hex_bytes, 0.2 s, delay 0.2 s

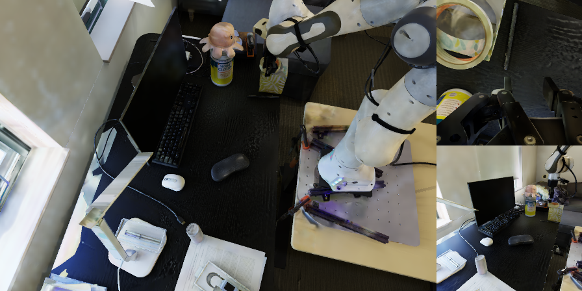R 208 892 819, -3 100 1, 13 1 -99, 39. Camera 1102, 1 89 46, 100 -1 0

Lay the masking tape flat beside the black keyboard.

8297A28158037FE7FF8C9
